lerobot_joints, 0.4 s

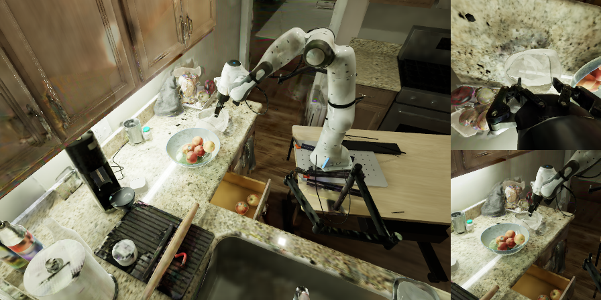R joints -16 17 -2 -122 1 156 -9, 613 -193 134, 26 -10 -96, 18 98 -5, 82. Camera 439 1014 1027, 8 -71 -70, -99 -11 0
{"j1.pos": -15.6, "j2.pos": 16.8, "j3.pos": -1.8, "j4.pos": -122.4, "j5.pos": 1.1, "j6.pos": 156.3, "j7.pos": -8.5, "grip.pos": 92}

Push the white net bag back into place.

{"j1.pos": -17.8, "j2.pos": 28.7, "j3.pos": 0.6, "j4.pos": -115.9, "j5.pos": 3.9, "j6.pos": 161.9, "j7.pos": -12.1, "grip.pos": 93}
